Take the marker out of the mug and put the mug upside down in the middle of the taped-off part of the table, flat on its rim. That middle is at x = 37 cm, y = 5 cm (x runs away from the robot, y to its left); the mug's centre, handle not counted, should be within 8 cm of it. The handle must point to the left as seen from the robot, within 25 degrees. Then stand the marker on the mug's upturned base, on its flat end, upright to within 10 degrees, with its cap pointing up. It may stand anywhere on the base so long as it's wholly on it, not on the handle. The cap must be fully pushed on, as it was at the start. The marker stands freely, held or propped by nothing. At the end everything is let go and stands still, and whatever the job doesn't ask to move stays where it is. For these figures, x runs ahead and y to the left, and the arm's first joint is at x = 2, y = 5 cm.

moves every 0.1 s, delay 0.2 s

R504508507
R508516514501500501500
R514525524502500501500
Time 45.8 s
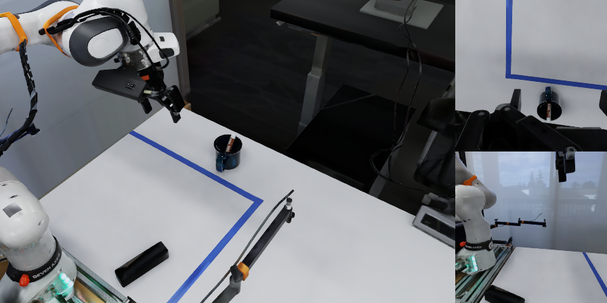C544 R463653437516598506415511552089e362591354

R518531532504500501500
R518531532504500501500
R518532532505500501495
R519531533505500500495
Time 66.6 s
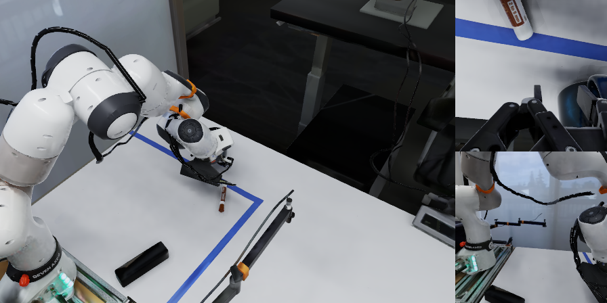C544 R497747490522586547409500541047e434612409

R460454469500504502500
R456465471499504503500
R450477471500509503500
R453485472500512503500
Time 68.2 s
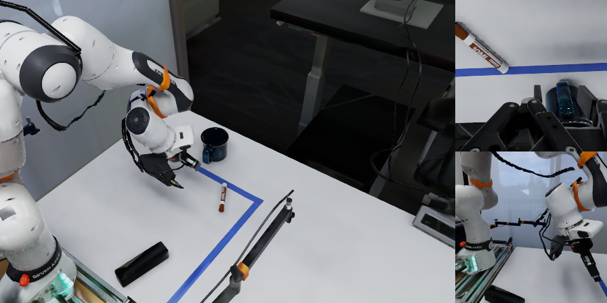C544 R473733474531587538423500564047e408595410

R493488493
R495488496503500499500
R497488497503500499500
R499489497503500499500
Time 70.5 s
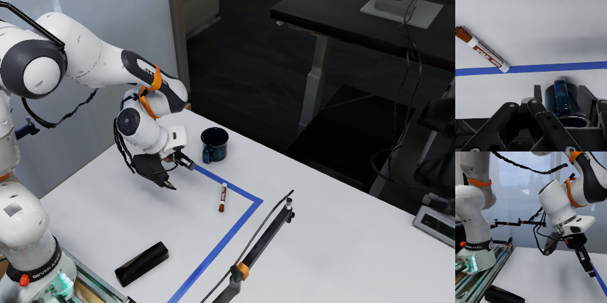C544 R470729472533586540424499565047e402592408

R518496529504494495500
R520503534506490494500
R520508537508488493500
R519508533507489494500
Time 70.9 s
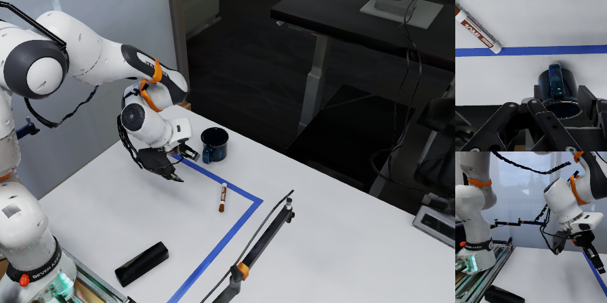C544 R473726480533583546420499560047e403593409

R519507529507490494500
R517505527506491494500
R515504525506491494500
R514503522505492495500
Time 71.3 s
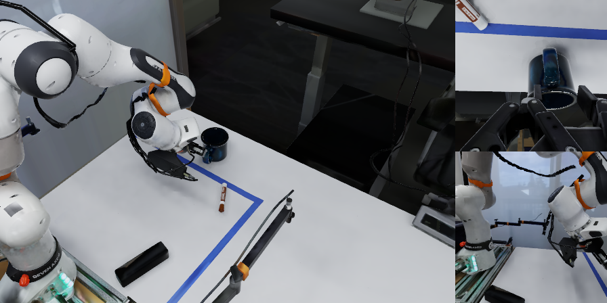C544 R477728489531577556414498551047e406595412

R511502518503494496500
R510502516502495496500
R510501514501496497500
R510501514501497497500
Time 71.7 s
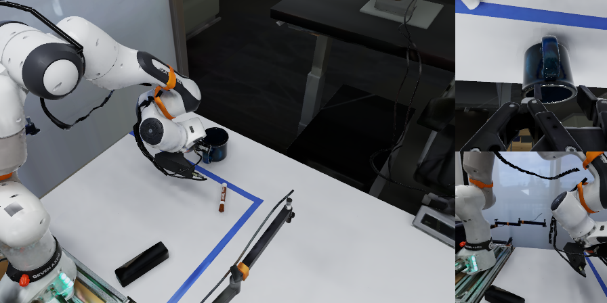C544 R480729494530573562411498545047e408597414

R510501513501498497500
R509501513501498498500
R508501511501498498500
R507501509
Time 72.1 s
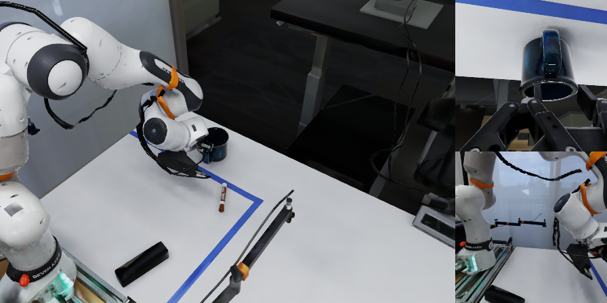C544 R481730497529572563410498543047e409598416

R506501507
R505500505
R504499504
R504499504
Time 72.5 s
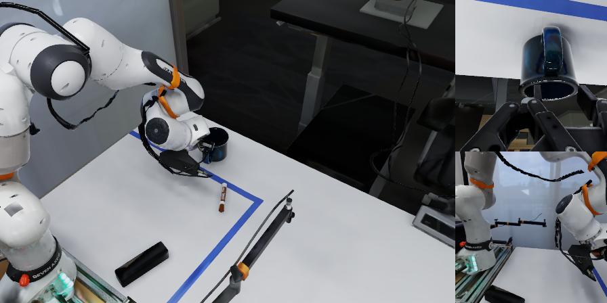C544 R482730498529572563410499543047e410599416

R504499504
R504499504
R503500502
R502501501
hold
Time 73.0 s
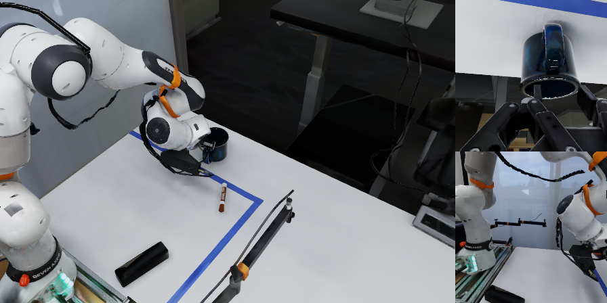C544 R483730499529571564409499542047e410599417

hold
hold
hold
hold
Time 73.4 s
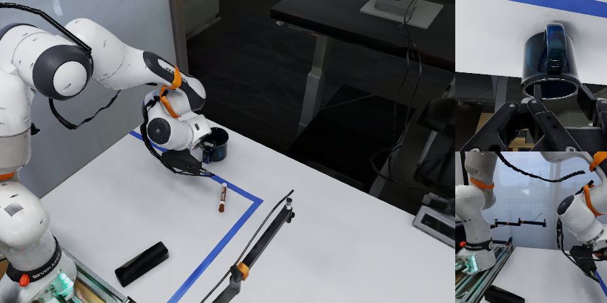C544 R483730499529571564409500542047e411600417

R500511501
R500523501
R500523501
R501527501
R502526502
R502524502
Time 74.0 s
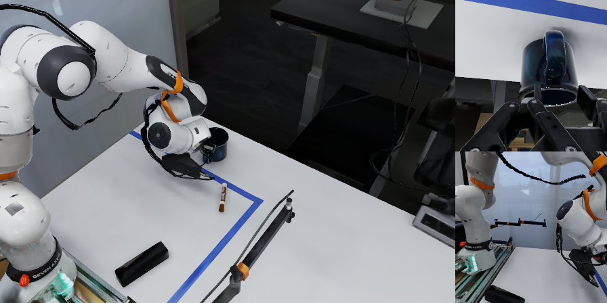C544 R483735499529571564409500541047e412601419

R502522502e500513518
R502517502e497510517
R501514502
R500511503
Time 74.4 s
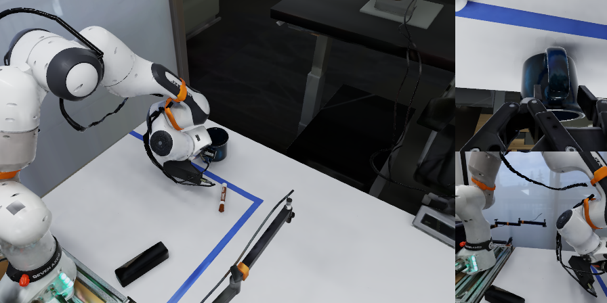C544 R483742499529571564409500541047e414605424

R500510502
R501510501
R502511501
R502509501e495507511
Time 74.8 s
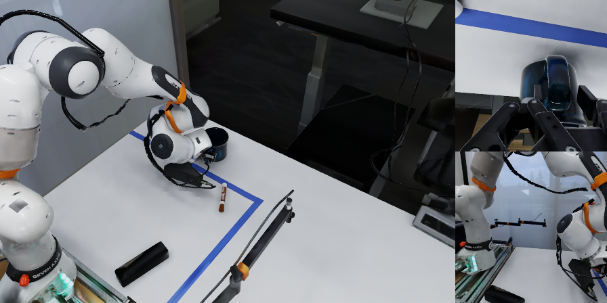C544 R483745500529571564409500540047e413607427

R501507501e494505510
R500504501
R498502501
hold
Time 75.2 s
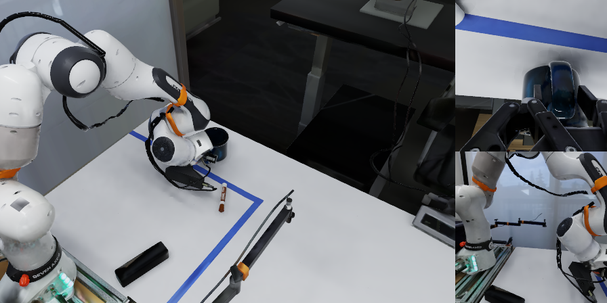C544 R484748500529571564408501540047e412609429

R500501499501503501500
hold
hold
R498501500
